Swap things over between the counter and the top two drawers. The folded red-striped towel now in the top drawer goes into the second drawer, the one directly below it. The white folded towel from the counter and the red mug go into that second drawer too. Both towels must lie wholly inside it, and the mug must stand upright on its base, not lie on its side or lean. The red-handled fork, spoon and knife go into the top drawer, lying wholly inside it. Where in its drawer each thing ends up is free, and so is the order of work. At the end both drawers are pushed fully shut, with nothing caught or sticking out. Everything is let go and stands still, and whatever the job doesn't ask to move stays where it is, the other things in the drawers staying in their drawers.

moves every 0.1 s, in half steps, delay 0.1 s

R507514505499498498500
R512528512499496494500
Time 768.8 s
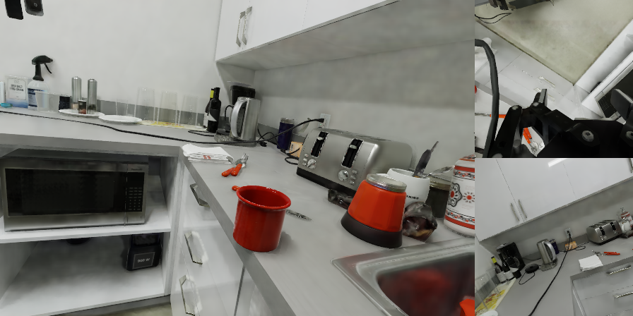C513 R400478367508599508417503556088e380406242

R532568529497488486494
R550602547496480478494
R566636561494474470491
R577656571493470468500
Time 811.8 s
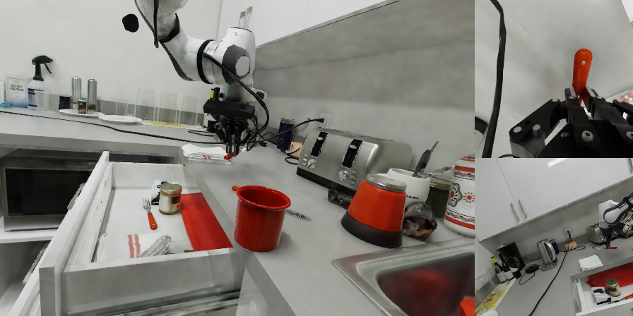C513 R500537436509597521405503530016e437452318

R480488472496504506490
R478494477496502506490
R476504483496502506490
R480514490496500506490
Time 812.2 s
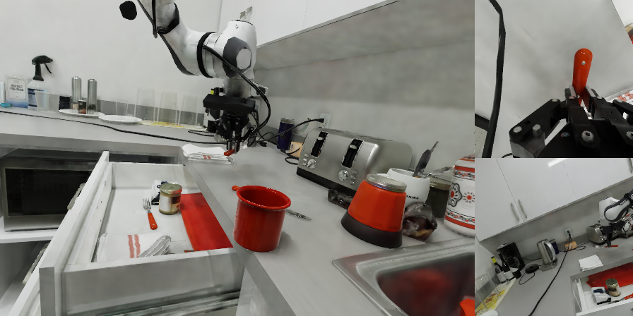C513 R499533433509598520405502532016e437449316

R487518495
R496514500
R502508504
R505502506
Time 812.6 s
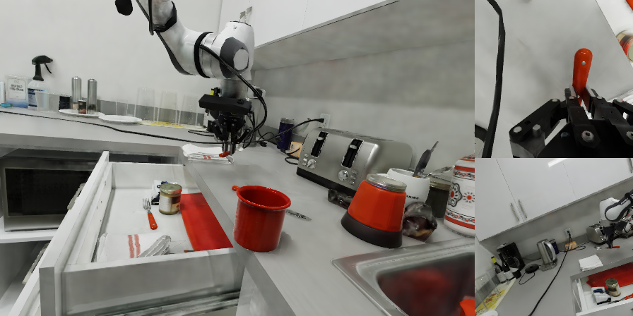C513 R496535432507598519405500532016e436448316

R506500508
R506500508
R506500508
R504500509
R504500509
R504502507
R503504505
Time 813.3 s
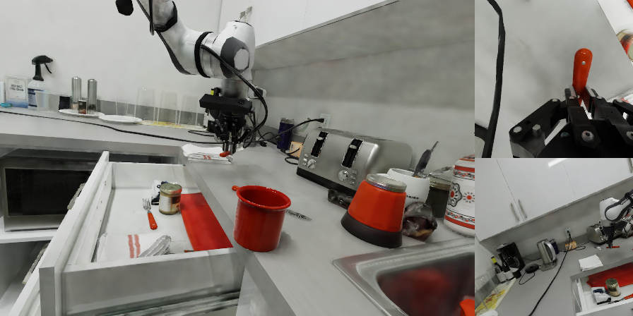C513 R497535432507598519405500532016e436448316

R501504502
hold
hold
hold
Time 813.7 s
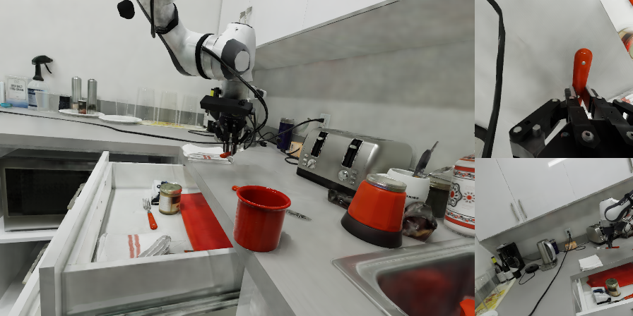C513 R497536433507598519405500532016e437449316

hold
hold
hold
R484498499500494500490
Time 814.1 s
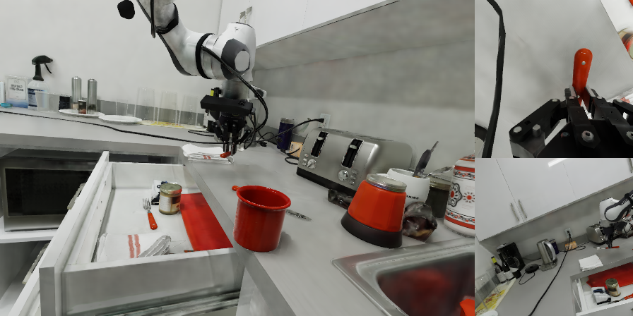C513 R497535433507598519405500531016e437449316

R470494497500490500490
R426490494501478502490
R387484488499466503490
R347476479499456503490
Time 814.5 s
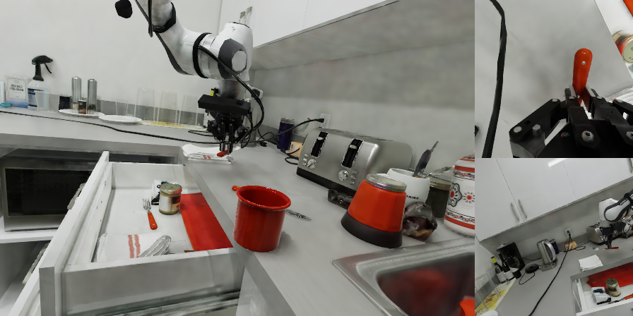C513 R490536434503598520403499522016e435447315

R326468471501448502490
R315468463503444501490
R314474457502442499490
R321500452502444499490
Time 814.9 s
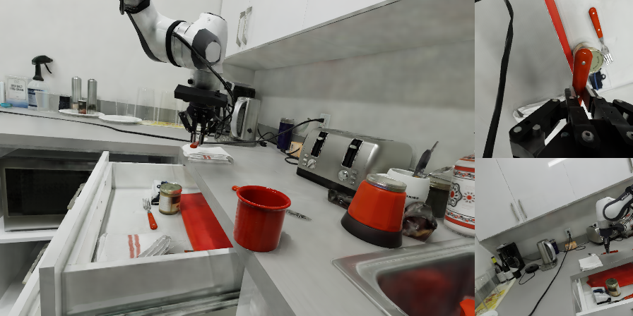C513 R463531435494598520400496494016e430438313

R325524452502444499490
R351570455502452499490
R377606458502460499490
R421644465504472498490
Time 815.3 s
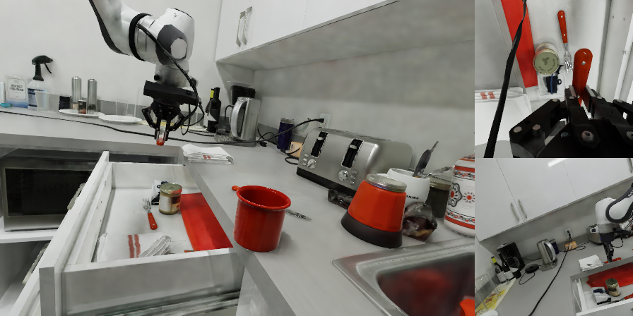C513 R438538432487598517405493468016e427434311

R453668476503482496490
R480684487505490496490
R497692495504496494490
R504682500504498494490
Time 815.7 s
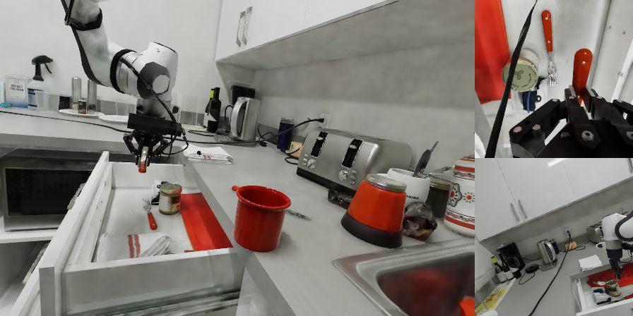C513 R431562428485598516408492462016e428441316

R506668504504498494490
R507632510505498493490
R508602516505498493490
R508574516505498493490
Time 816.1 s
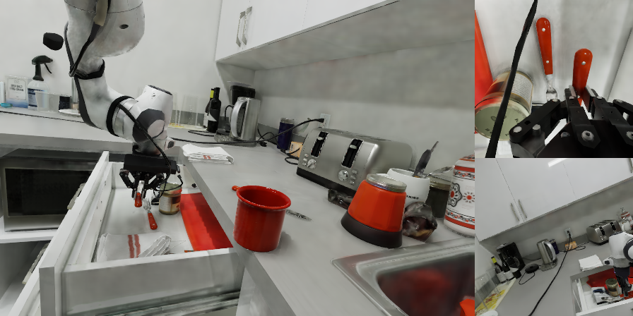C513 R430585426485598515408491462016e431453322

R508558516505498493490
R510546515505498493490
R509542514505498493490
R508530512505498493490
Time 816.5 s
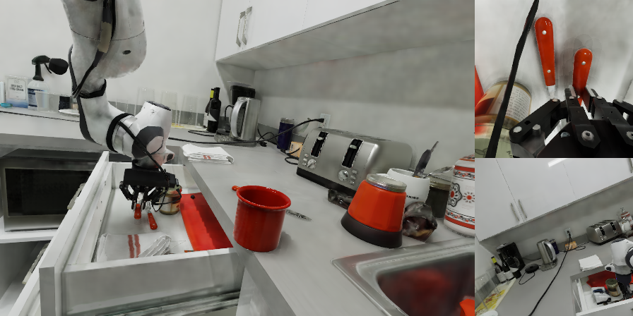C513 R431593427485598515408491462016e431459325

R507518510505498493490
R506510508505498493490
R508506507505498493490
R507504505505498493514
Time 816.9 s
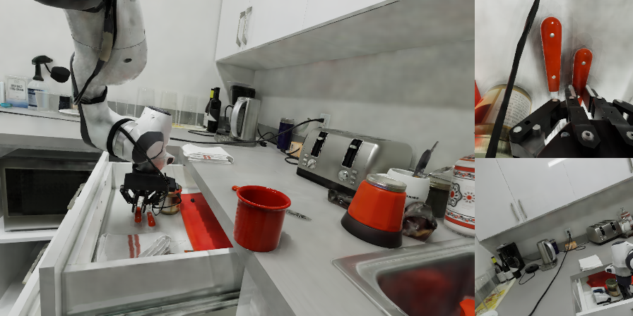C513 R431594428485598516408492462016e431461326

R507504505505498493512
R504506503504500494512
R500504500
R498504496
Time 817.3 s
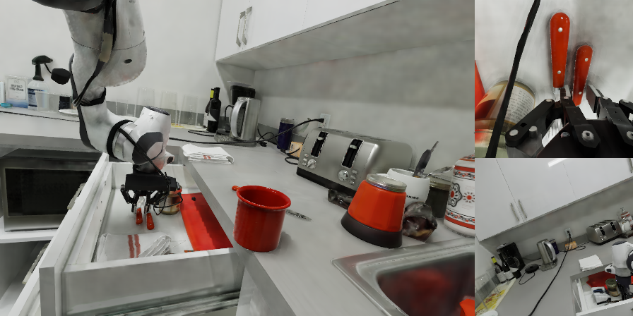C513 R432595429487598518409495460028e431461326

R499502494
R501500493
R501498493
R502498495
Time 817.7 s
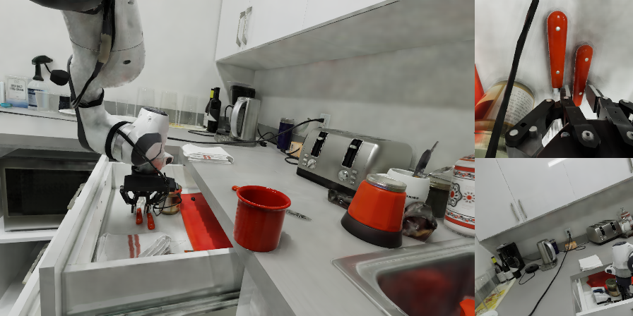C513 R432595429488598518408496461028e430461326

R500496496
R500496496
R500496496
R501496497
R501494497
R501494497
R501480497
R501466497
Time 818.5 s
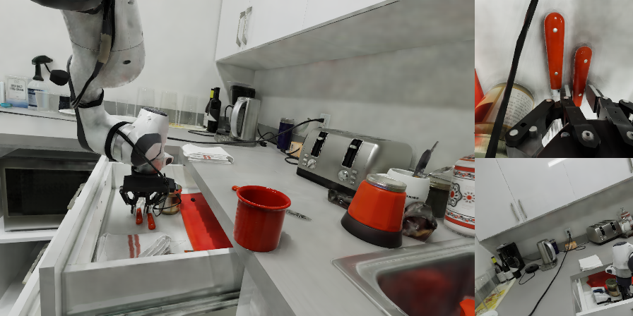C513 R432595429488598518408496461028e430460326

R499424498
R496386497
R493346495
R490320489495498504500
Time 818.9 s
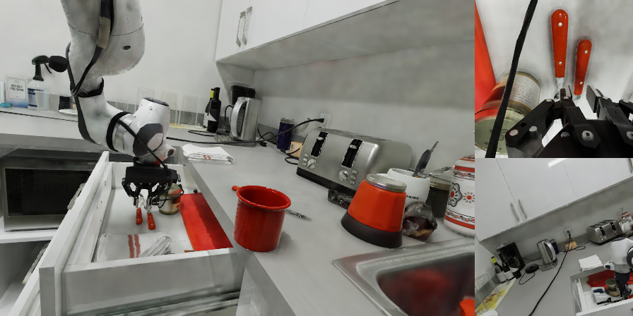C513 R433584430489597520408498461028e430453323

R493308481493498504500
R496308473494496505500
R516318459493492504500
R534330446493486504500
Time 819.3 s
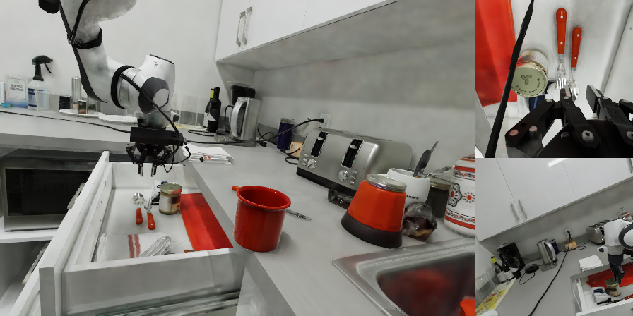C513 R435555430491598519408499461028e428438314

R566356425491478500500
R588380415491470500500
R606412404491466500500
R615438402491462500500
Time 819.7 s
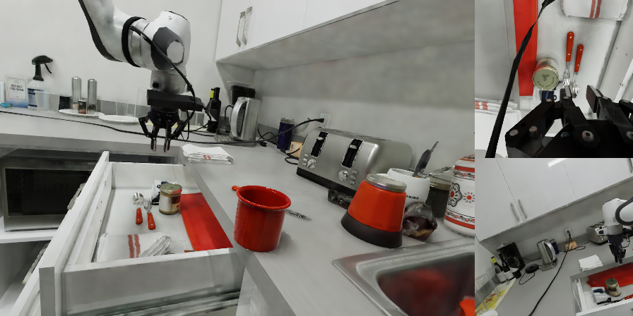C513 R451536419494599513412501453028e427427304

R618460400491460500500
R620472404491458500500
R619478406493458499500
R624478408492456497500
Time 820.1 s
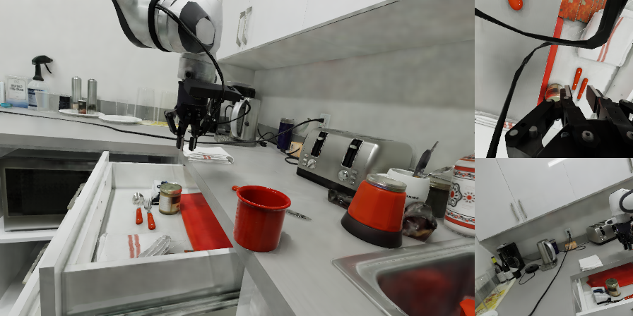C513 R472531402496600507421501438028e430424296

R630478410491456495500
R635478412491456495500
R638488437494460496500
R640498458495466498500
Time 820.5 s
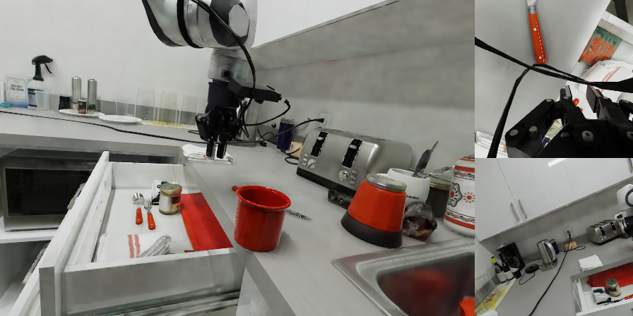C513 R494529386500600502433502425028e434424291

R624514499496474502500
R607532532500482504500
R577536549501488506500
R555536553501490506500
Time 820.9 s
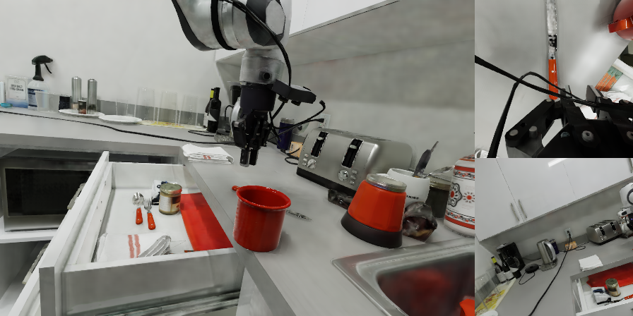C513 R511531383503600500439502421028e440428292

R531524545501492506500
R517512539501492506500
R508504530501492506500
R505500524501492506500
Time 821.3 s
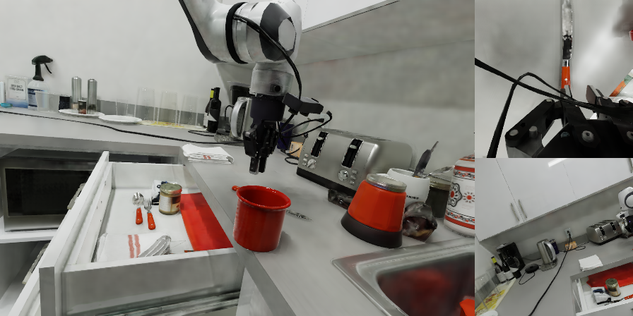C513 R514534386502600500439502420028e444434294

R503500521500492504500
R501502520500492504500
R503502521502494504500
R506500517
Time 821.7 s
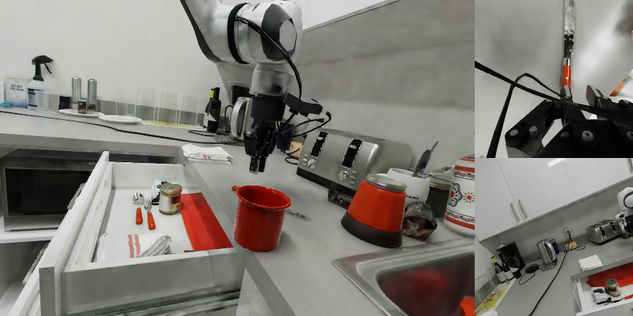C513 R514534387501600499442500419028e444435295

R507496510
R504494505
R501494502
R496494500
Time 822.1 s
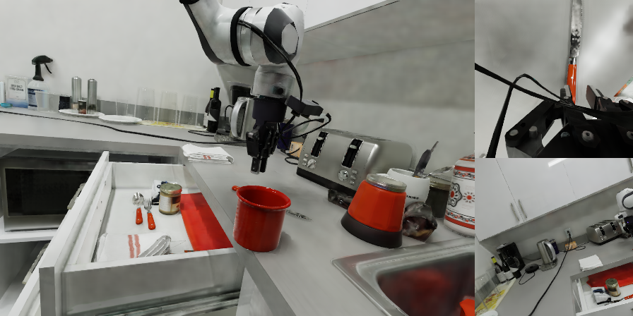C513 R515534388501600500443501418028e445437296

R496498500
R493498499
R495498498
R495498498
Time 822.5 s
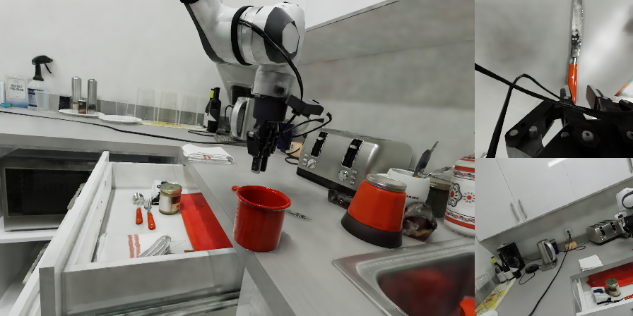C513 R515534389500600501442501418028e445437296

R496498497
R496498497
R496498497
R498498496
R498516496
R500534496
R502558495
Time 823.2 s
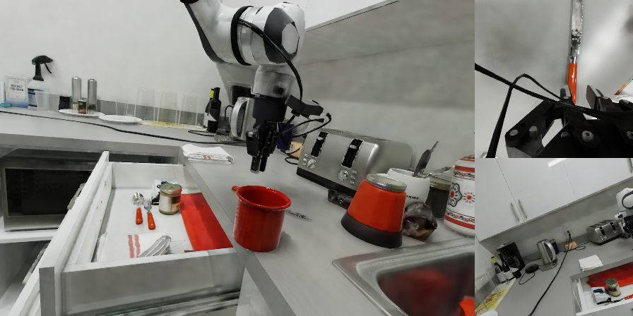C513 R515535388500600500442500418028e445437297

R505576497500498500500
R509580505
R511576508
R512564512
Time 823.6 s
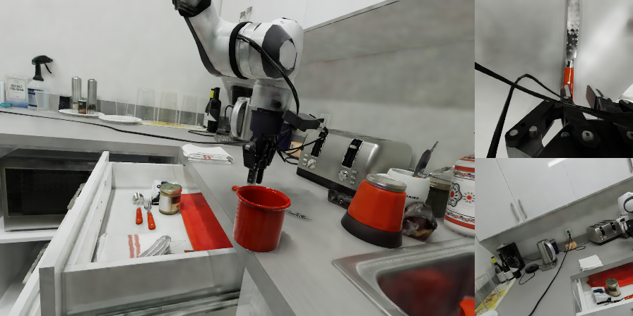C513 R514544386497600499442498418028e447439297

R512552512504498494500
R512534512504498494500
R512522510504498494500
R512514507502498495500
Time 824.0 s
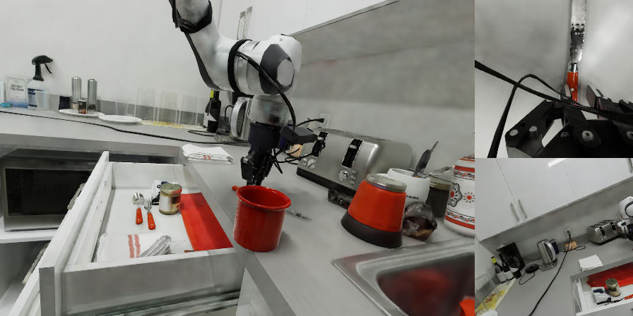C513 R514549387497600500442498418028e448442298

R512514507502498495500
R512514507502498495495
R512514507502498495495
R511514504502498495491
R507514501500500496495
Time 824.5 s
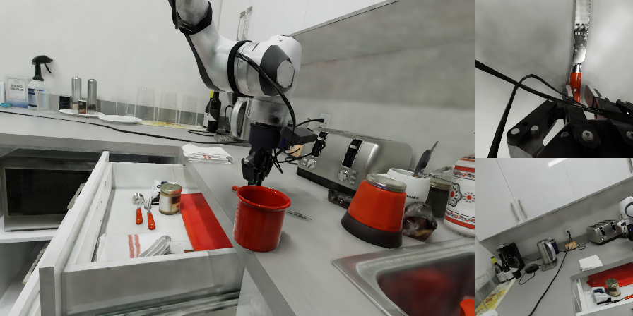C513 R515549388499600501443500418022e448442298

R504510500499500498489
R503502501499502498493
R497480499499502498490
R495464498499502498492
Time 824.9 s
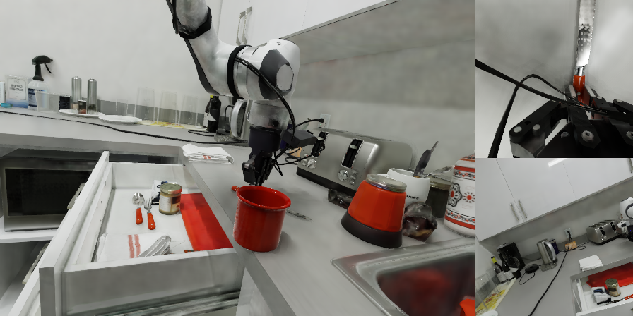C513 R515551388499600501444500417016e448442298

R489432496500502500486
R486400494500502500486
R480396492498502501484
R476404487
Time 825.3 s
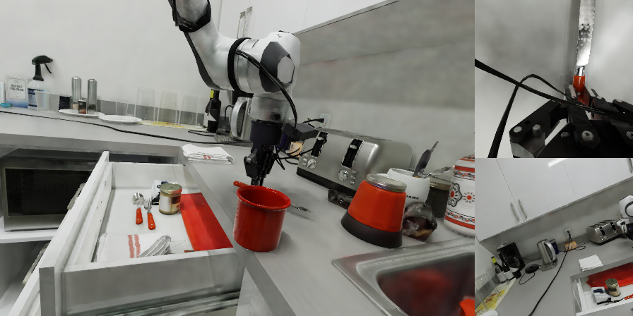C513 R516544389502600501444502417016e447440298

R473432486
R474458488499504507490
R474476488499504507490
R474484488500504509490
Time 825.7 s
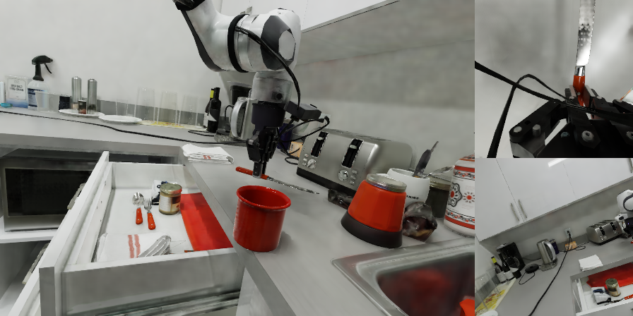C513 R516537388503600500444502417016e445437297

R477484489500504509490
R478482491499504507490
R482480491501504506490
R487482491
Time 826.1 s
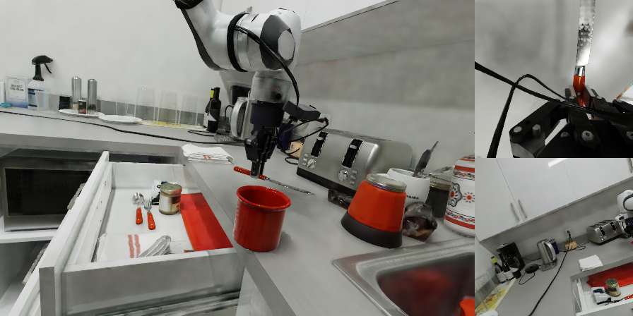C513 R514536388501600500443501418016e444436296

R492490493
R496496495
hold
R499506503
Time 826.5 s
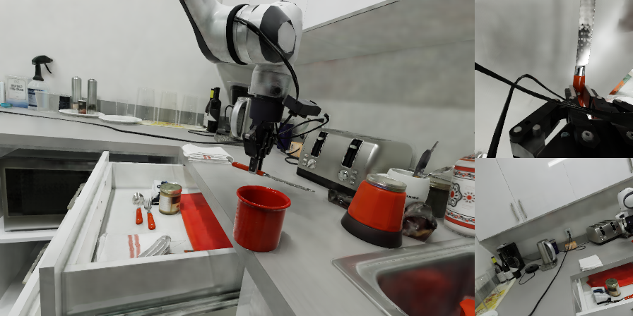C513 R513534386500600501443500418016e444434295

R502504504
R504502505
R504502505
R504502505
R504502505
R504502505
R504502505
R490500512
R478498519500504500490
R439496539498510501490
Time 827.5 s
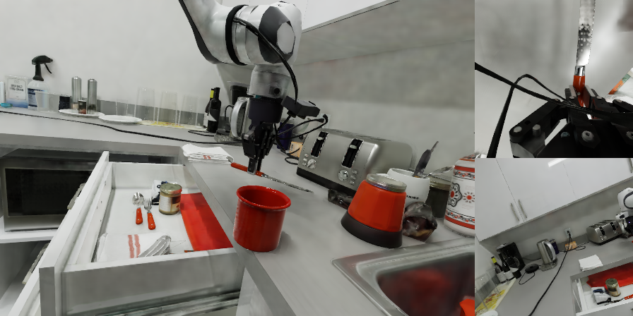C513 R512535387499600501443500418016e443434296

R403492556496514502490
R365488570494520505490
R343484575492522506490
R332478571489524505490
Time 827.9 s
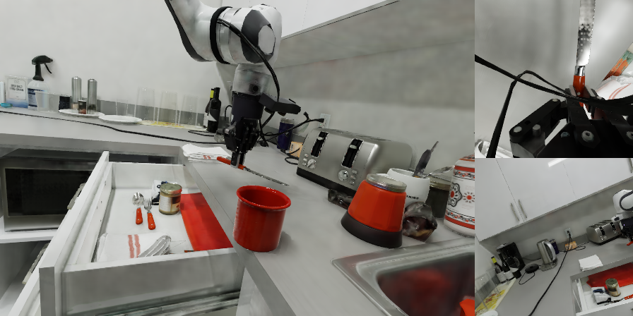C513 R496534398496600500436498423016e439434300

R333476568489526505490
R336476565489526505490
R339478563489526505490
R342478564489526505490
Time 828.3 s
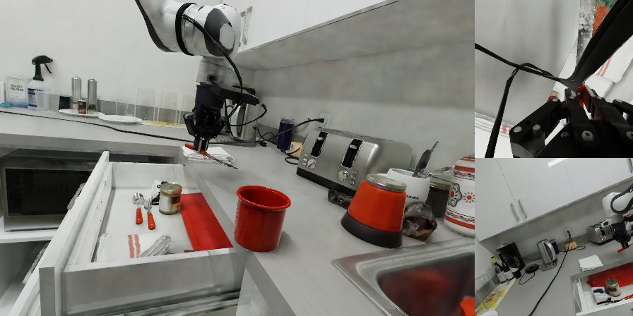C513 R470532411493600498427493432016e432433306

R346478568491528504490
R347482575491528504490
R347490579491528504490
R350516580490526507490
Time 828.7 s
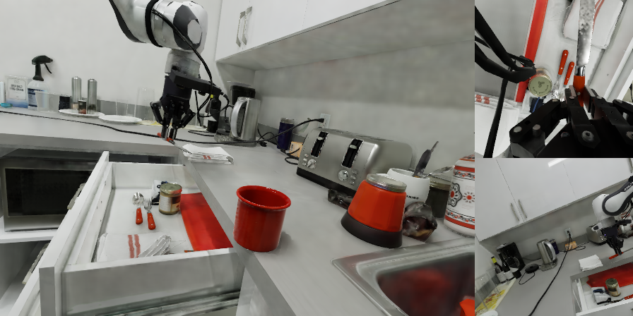C513 R445529422490599496419489442016e425434312

R353542583490526507490
R375586577492522506490
R394622570492520506490
R432656553493516504490
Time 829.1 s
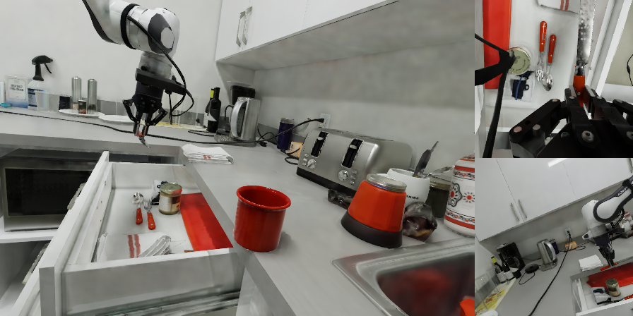C513 R422536431486599493414484451016e420440320

R464678544496512502490
R492690533499508498490
R508694525501504497490
R512680521502502495490
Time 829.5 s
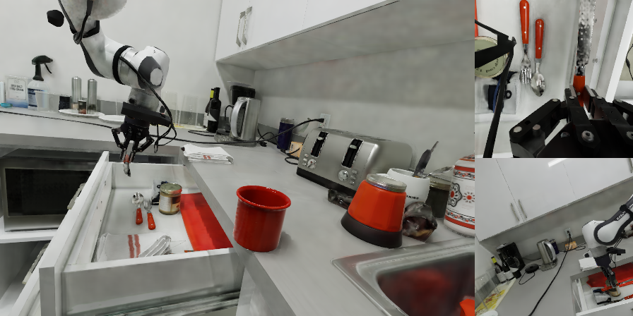C513 R416562434482598491412480456016e419454328

R514666520503500492490
R512632521503498492490
R512606521503496492490
R512580521502496490490
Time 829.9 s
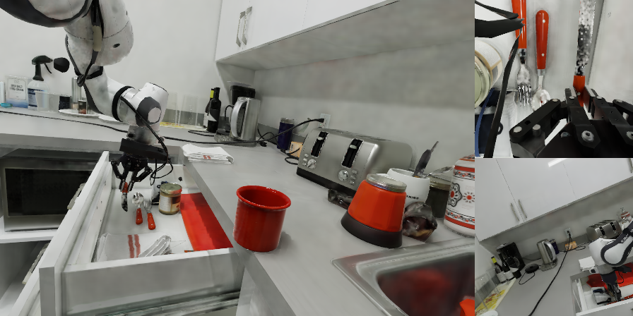C513 R416584434481598492412479458016e420466332

R511564519502496490490
R513554518502494490490
R512550516502494490490
R513538514503494492490
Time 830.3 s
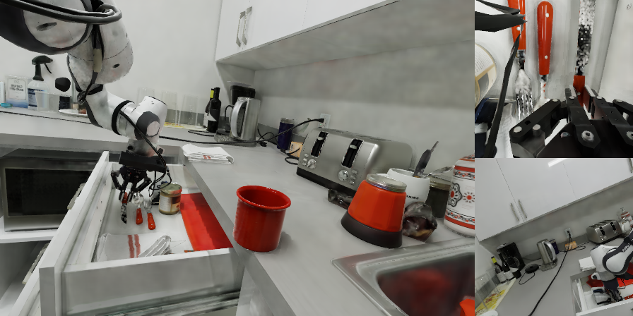C513 R416591435481598492411479459016e420472334

R513526514503494492490
R512518512503494492490
R512512512502494490490
R512510510502492490514
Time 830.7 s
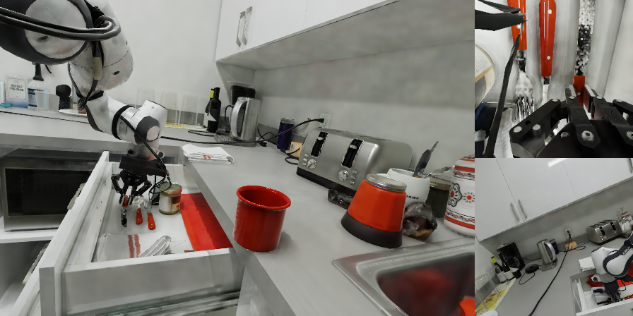C513 R416593436481598492411479459016e419475335

R511512508502492490512
R508512507501494493512
R504510505502496495500
R504506503
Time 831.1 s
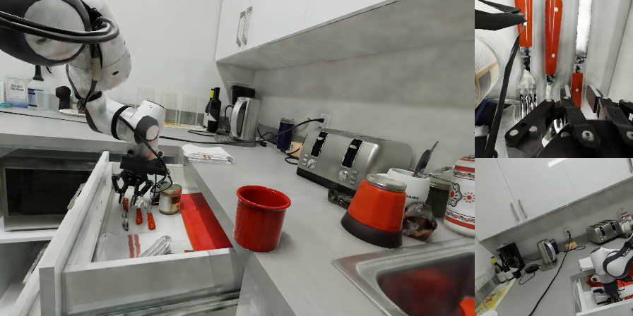C513 R417594437484598492412483457028e418476335

R504502500
hold
hold
hold
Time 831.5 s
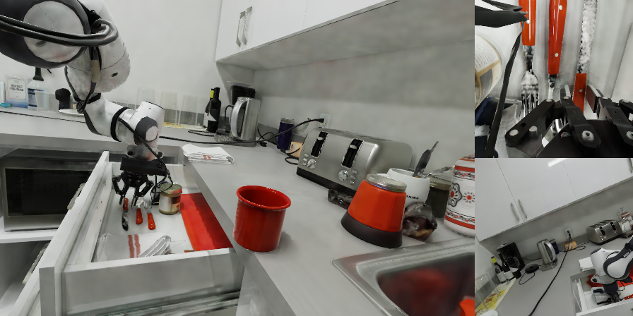C513 R418595437486599493412484456028e418476335

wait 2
R499482498
R501464497
R504422498
R505382497
R508370476497486504500
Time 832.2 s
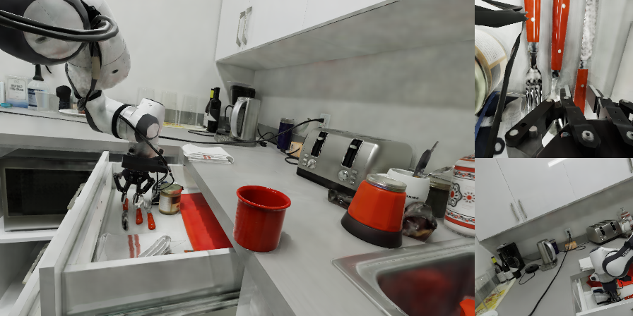C513 R419589440487599495412486456028e418473334

R509374451494472505500
R515406421493454508500
R520436404491440509500
R523464393492432506500
